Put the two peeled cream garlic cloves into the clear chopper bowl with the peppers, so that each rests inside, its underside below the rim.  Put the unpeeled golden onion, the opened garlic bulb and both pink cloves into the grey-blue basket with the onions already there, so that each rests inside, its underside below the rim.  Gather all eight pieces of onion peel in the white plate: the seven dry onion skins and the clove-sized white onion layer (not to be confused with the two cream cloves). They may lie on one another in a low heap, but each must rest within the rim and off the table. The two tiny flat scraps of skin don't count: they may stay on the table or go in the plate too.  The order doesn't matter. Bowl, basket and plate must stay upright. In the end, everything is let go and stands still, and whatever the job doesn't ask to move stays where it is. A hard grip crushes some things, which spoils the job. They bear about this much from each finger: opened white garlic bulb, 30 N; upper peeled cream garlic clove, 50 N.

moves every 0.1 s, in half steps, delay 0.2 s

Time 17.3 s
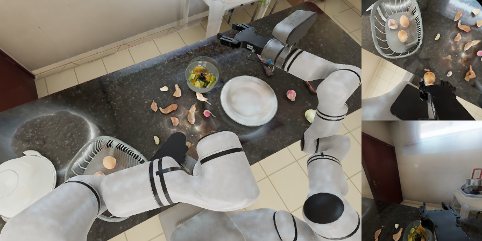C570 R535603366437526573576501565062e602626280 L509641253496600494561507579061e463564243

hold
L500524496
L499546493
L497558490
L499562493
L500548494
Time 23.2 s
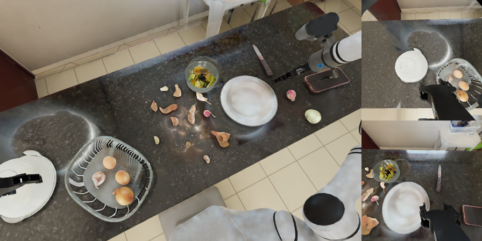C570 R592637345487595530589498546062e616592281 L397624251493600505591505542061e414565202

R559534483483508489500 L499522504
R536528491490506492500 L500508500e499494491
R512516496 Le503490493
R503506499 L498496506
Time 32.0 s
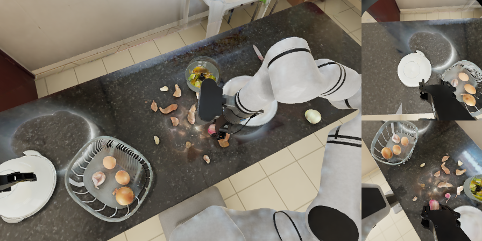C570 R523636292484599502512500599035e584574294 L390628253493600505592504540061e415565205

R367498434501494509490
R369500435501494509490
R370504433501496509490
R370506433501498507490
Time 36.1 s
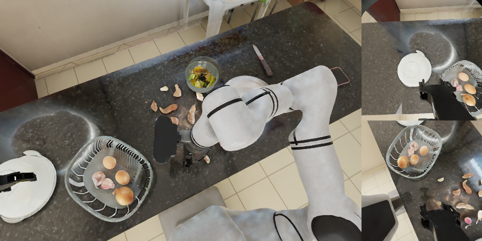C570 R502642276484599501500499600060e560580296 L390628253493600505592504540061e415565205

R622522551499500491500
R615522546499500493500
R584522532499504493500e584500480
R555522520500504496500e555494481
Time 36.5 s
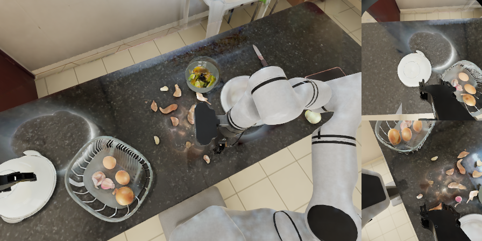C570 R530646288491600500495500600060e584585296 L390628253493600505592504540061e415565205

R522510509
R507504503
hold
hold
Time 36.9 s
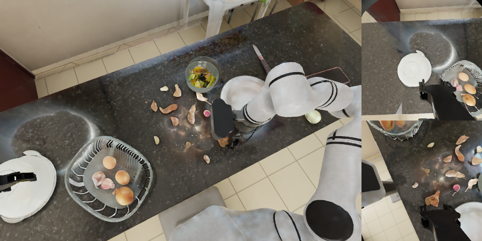C570 R540650291493600500497500600060e595585293 L389628253493600505592504540061e415565205

hold
R498514499
R499530497
R501540496
R500540496
R499532497
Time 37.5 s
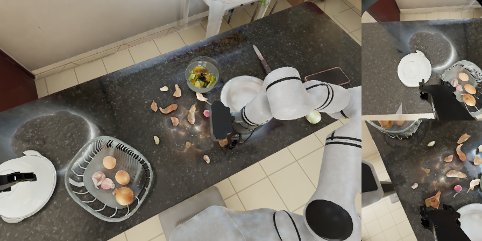C570 R539653291493600500497500600060e595587293 L389628253493600505592504540061e415565205

R499524497
R499512497498500499460
R499504497498500499460
R500502500500500500460
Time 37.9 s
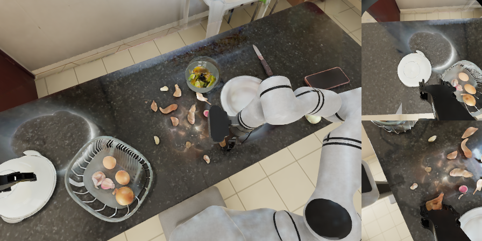C570 R539659291493600500497500600057e596591293 L389628253493600505592504540061e415565205

R500502500500498500460
R500500500500498500460
hold
hold
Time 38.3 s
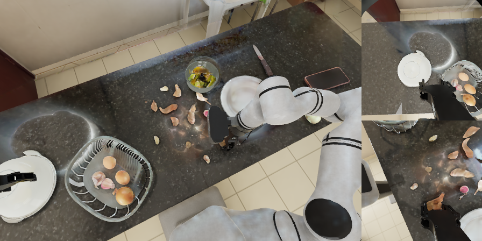C570 R539659291493600500497500600053e596591294 L389628253493600505592504540061e415565205

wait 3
R503480499
R504458500
R520440530
R539432554
R562446583
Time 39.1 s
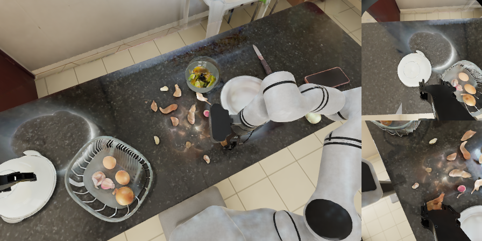C570 R540654291493600499495501600052e596588293 L389628253493600505592504540061e415565205

R574462596
R583484606501508498490e530478480
R580496607500508500490e519482486
R573518598500508500490
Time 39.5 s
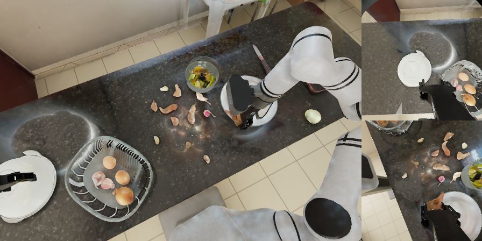C570 R552644308493600499493500600052e602583290 L389628253493600505592504540061e415565205

R561538585
R531552547
R509556516
R497544501
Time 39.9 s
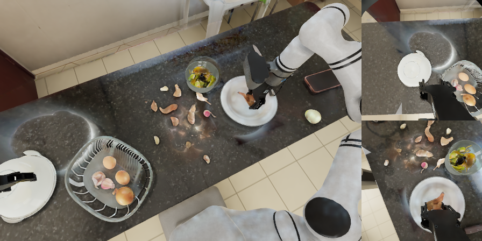C570 R566649327493600500496500600052e604583289 L389628253493600505592504540061e415565205

R501530498
R498514499500500500514
R500504500501500498511
R499500502501500498509
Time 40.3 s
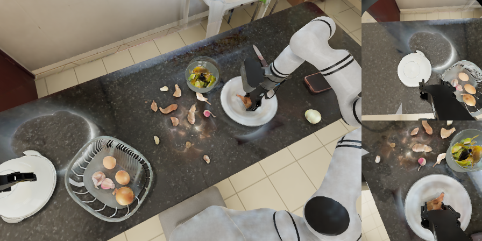C570 R566657328493600499497501600053e604587289 L389628253493600505592504540061e415565205

hold
hold
hold
hold
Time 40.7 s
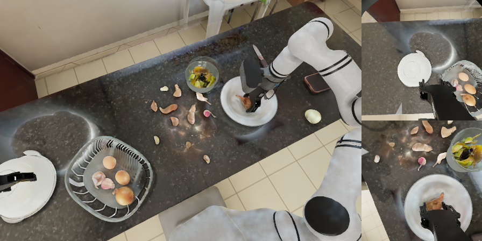C570 R566657328494600499497500600061e604587289 L389628253493600505592504540061e415565205

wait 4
R502480501
R503458499
R474444494502512501500
R446442489501524498500
R412462482501532498493
R393480477499540497493
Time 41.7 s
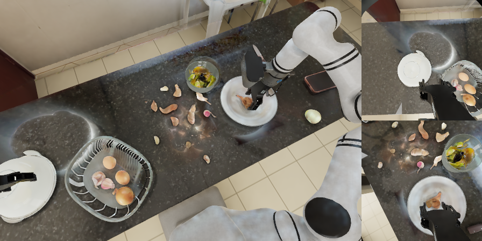C570 R563649327495600500505501600061e601584290 L389628253493600505592504540061e415565205

R389496471498540495491
R388502473500540496495
R395510473500534496500
R400514475499530497500
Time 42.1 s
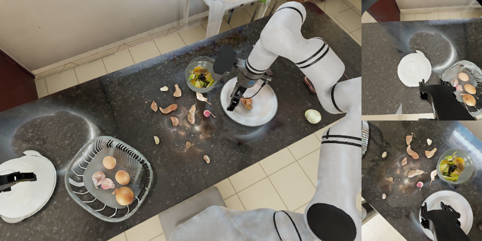C570 R546645323497600500534501594054e589582295 L389628253493600505592504540061e415565205

R428518482499518497500e441494502
R453518488500508500500e466494499
R476508495
R491502496
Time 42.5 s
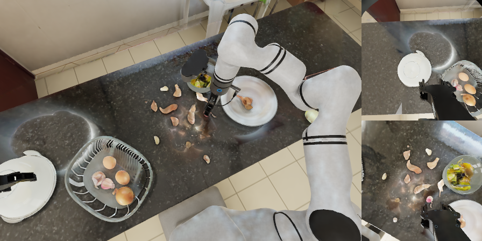C570 R527649318500600500555500583051e572582297 L389628253493600505592504540061e415565205

hold
hold
hold
R500516500
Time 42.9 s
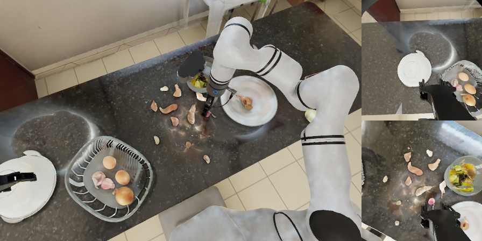C570 R525650318500600500556500583051e571582297 L389628253493600505592504540061e415565205

R500532500
R503540499
R501542498
R501534498
R501524498
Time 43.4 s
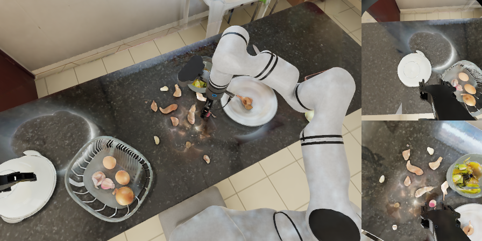C570 R525655318500600500556500583051e572585298 L389628253493600505592504540061e415565205

R500512500500500500460
R500506500500500500460
R500502500500500500462
R500502500500500500473
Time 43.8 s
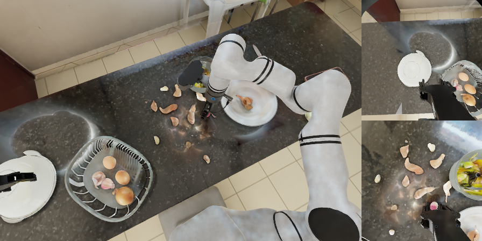C570 R525659318500600500556500583038e573587298 L389628253493600505592504540061e415565205

R500502500500500500473
R500500500500500500473
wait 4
R496482499
R495464496500504500490
R467452474499518502490
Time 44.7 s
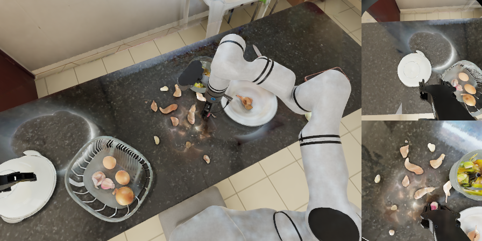C570 R525659318500600500556500583028e572587298 L389628253493600505592504540061e415565205

R443450454499528502490
R422456437499532504490
R418460431499540504490
R417466428499544504490
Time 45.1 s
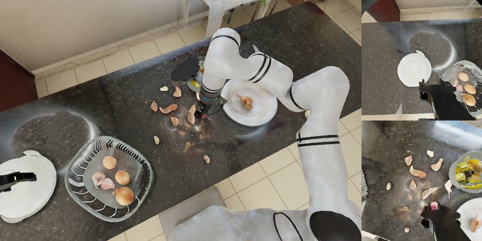C570 R517651311499600500570501572028e566582297 L389628253493600505592504540061e415565205

R416470430499546504490
R418474431499546504490
R419476429499548504490
R419480429499548504490
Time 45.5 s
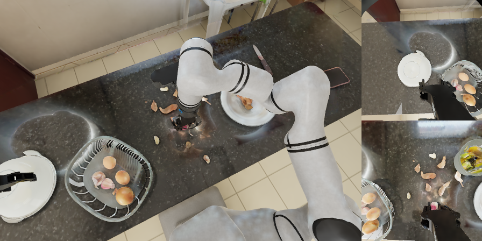C570 R501644298496600500591504542028e553578293 L389628253493600505592504540061e415565205

R417482428499548504490
R417488428499548504490
R416490425498546506490
R414498425499544504490
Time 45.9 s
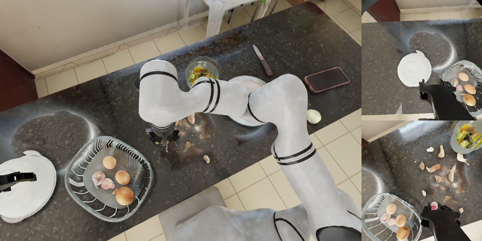C570 R484640284493600500600507503028e538575285 L389628253493600505592504540061e415565205

R413506427499542504490
R425530435499536502490
R438550445499530502490
R465560469500516500490
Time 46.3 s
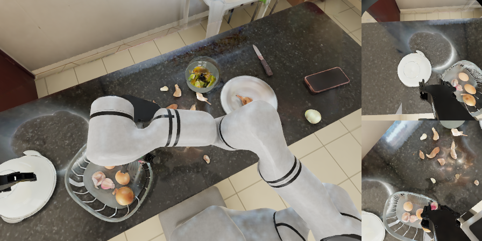C570 R467641269490600502595510469028e524574273 L389628253493600505592504540061e415565205

R486558488
R497544501
R498530499
R500514500500500500514
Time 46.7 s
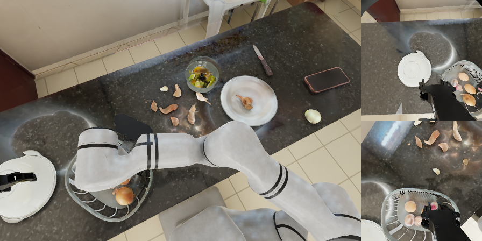C570 R460652264490599503591510460028e518579267 L389628253493600505592504540061e415565205

R500504500500500500513
R500500500500500500511
hold
hold
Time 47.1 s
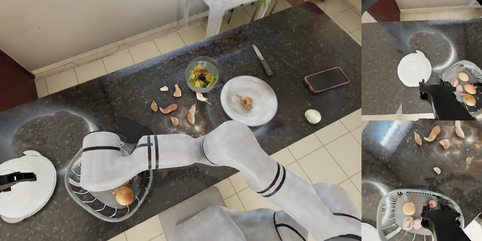C570 R460655264490600503591510460038e518581267 L389628253493600505592504540061e415565205

hold
hold
hold
hold
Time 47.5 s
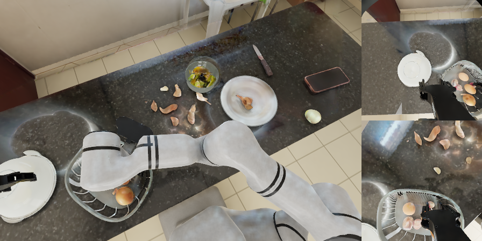C570 R460655264490600503591510460039e519580267 L389628253493600505592504540061e415565205

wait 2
R502478501
R504456500
R512434518502498501500
R522424537504496500500
R539436574508494501500
R551456598511490500500
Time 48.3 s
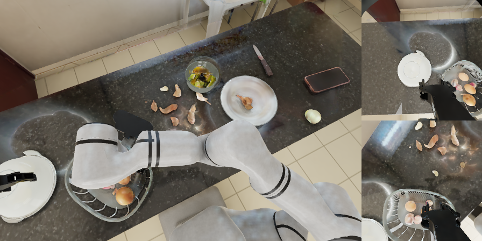C570 R462646267491600504592510461039e520576268 L389628253493600505592504540061e415565205

R560476619512490498506
R558486618513490499506
R560496619513490499509
R560500619513488499506
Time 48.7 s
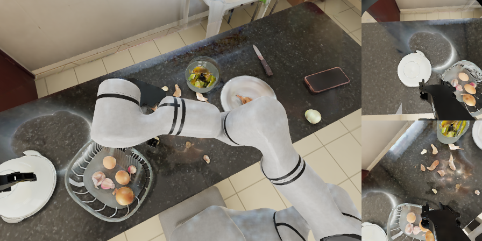C570 R472638286491599511595512470043e529572276 L389628253493600505592504540061e415565205

R560506619513488499505
R559510616513490499500
R558516618513490499500
R558520618513490499500
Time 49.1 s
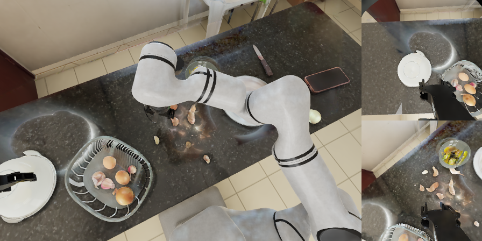C570 R484638310490598519597513481051e540573286 L389628253493600505592504540061e415565205

R555528606511494500500
R548534595507496499500
R529536561504498500500e516532513
R512536530e507532509
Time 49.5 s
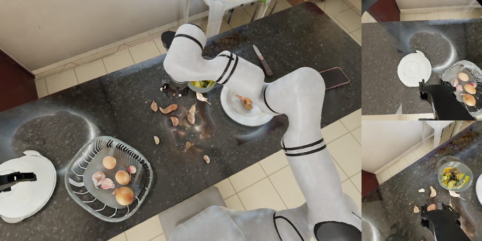C570 R493642331489596527598514490052e550576292 L389628253493600505592504540061e415565205

R498526506
R498510499
hold
hold
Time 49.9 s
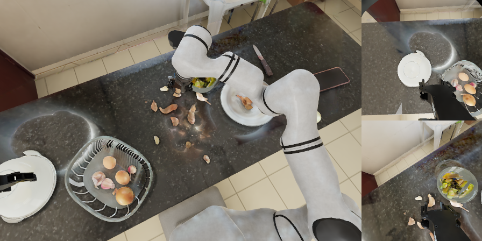C570 R497649340490595529599514490052e552581294 L389628253493600505592504540061e415565205

hold
R496512505
R494526509500498500500
R497536507
R499540508
R500534506
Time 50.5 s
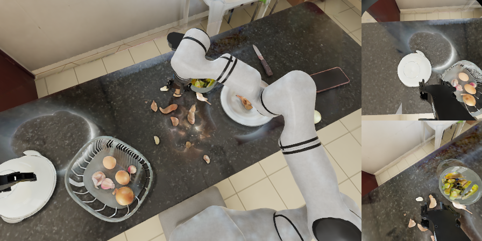C570 R496652341489595529599514491052e551583294 L389628253493600505592504540061e415565205

R500526506
R500514504500500500489
R502508501500500500489
R500506500500500500481
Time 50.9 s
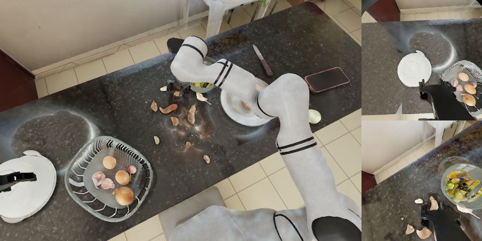C570 R496657342489595529599514492052e551586294 L389628253493600505592504540061e415565205

R500504500500500500487
R500502500500500500488
R502502501500500500494
R500502500500500500489
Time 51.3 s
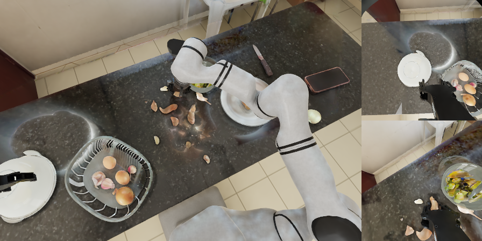C570 R496658342489595529599514492030e551587294 L389628253493600505592504540061e415565205

R500502500500500500491
R500500500500500500492
R500500500500500500493
R500500500500500500493
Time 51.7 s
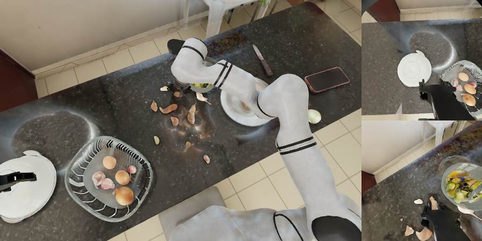C570 R496659342489595529599514492025e551587294 L389628253493600505592504540061e415565205

R500500500500500500504
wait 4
R502480494500500500506
R505460487
R516426483498500499500
R528402479
R566412481498500499500
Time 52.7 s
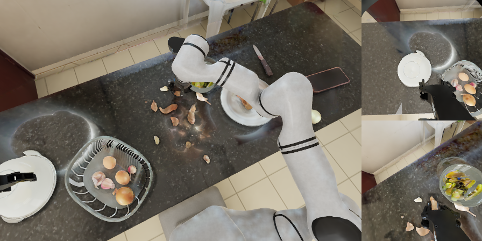C570 R497655341489595528599514491025e552585294 L389628253493600505592504540061e415565205

R601434480496500499500
R631464485494502498500
R634480487494502498500
R641496487493502495500
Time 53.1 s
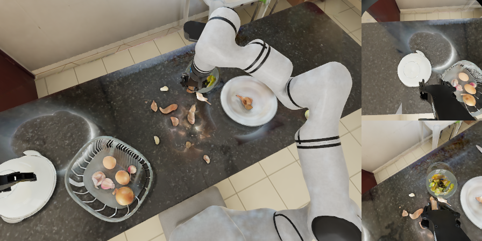C570 R511638335490596525599513492025e565576295 L389628253493600505592504540061e415565205

R636504488493502495500
R638514488494504498500e608516477
R636518488494502498500e606518467
R639528487491504494500
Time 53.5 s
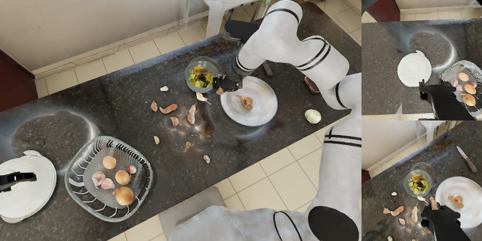C570 R538638332491597521599511492025e588576293 L389628253493600505592504540061e415565205

R635532485493504495500
R624538487494504498500
R617542488494504498500
R578544494
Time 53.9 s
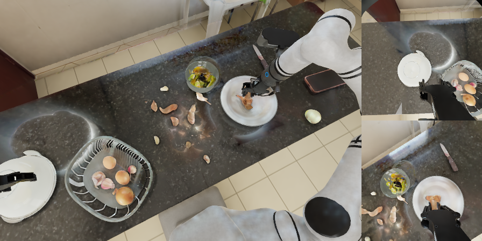C570 R564643329493598516599508492025e607578285 L389628253493600505592504540061e415565205

R542544497
R511534500
R502528501
R499514502498498499514
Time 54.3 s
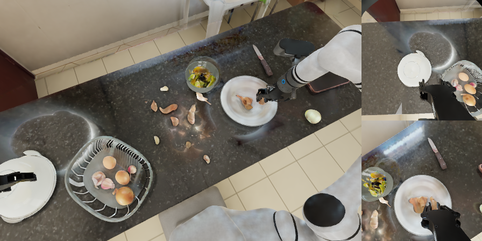C570 R578651329494599515599507490025e616581279 L389628253493600505592504540061e415565205

R500504500498500499513
R497498501500500500508
hold
hold
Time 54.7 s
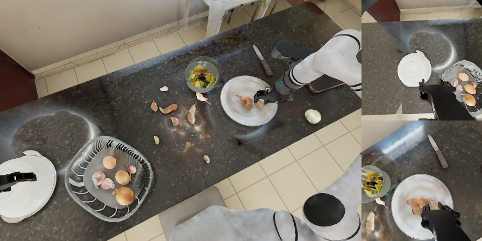C570 R578654329494599514599507490035e617582279 L389628253493600505592504540061e415565205

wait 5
R501480498
R502458494
R469450486502498501500
R439456474501496498500
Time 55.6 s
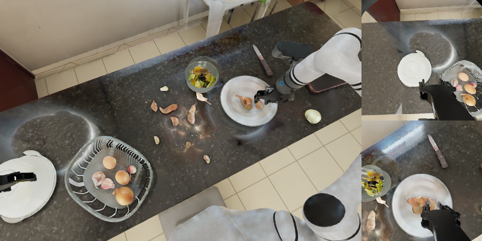C570 R578652328495599513599507490036e616581279 L389628253493600505592504540061e415565205

R401468463499488497500
R380480456499486497500
R364488452498482499500
R367494451498480499500
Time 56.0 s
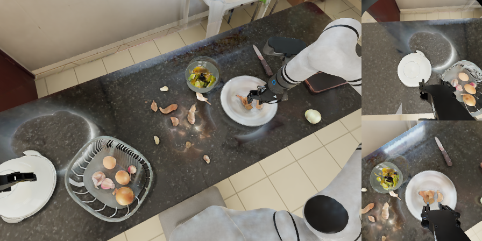C570 R564644322496599513600505492036e608578284 L389628253493600505592504540061e415565205

R367498451498480499500
R367500451499480497500
R368502452499480497500
R367502449496480499500
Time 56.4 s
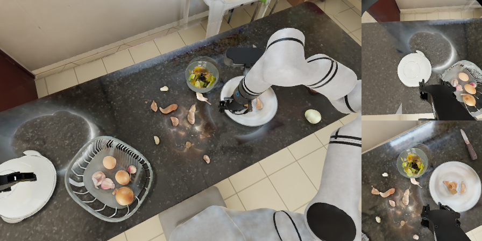C570 R538644313496599511600503503036e589578293 L389628253493600505592504540061e415565205

R367506449496482499500
R369508450497484497500
R370510448497484497500
R369512445498486499500
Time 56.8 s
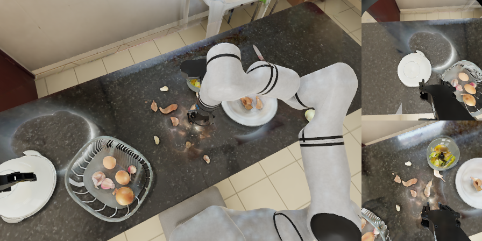C570 R512645303497600509599502515036e564578295 L389628253493600505592504540061e415565205

R376514448498488499500
R386514452499488497500
R419514466499494497500
R449516476
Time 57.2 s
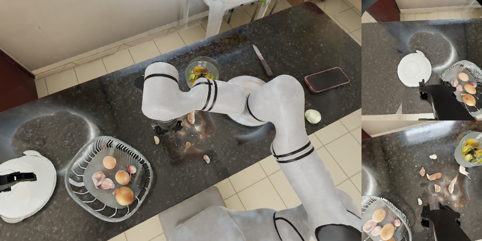C570 R487647294498600507597501524036e540578287 L389628253493600505592504540061e415565205

R479510494
R493504497
hold
hold
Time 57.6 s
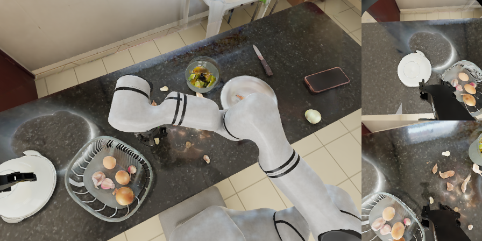C570 R477649290499600506597500526036e529578279 L389628253493600505592504540061e415565205

R499516502
R499532504
R499542502
R500542500
R500534500
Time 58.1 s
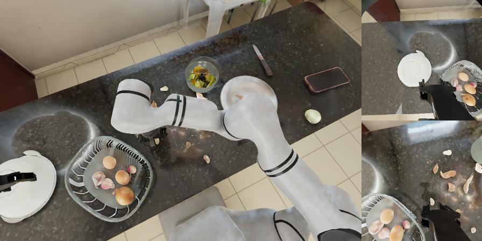C570 R477653291498600507597500526036e529580280 L389628253493600505592504540061e415565205

R500524500
R500512500500498500489
R500506500500498500489
R499504502500500500481
